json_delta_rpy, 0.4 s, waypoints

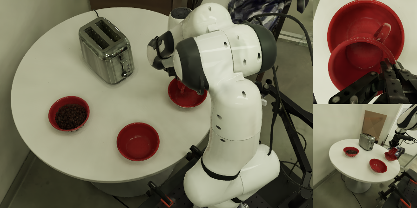R 446 -270 138, -2 -1 -100, 55 84 -2, 5. Camera -110 361 1295, 39 -35 -85, -68 -73 -1

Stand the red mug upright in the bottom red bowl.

{"arm": {"position": {"x": -13.9, "y": 9.1, "z": -4.0}, "rotation": {"roll": 0.7, "pitch": -1.4, "yaw": -2.3}, "grip": 0.00}}
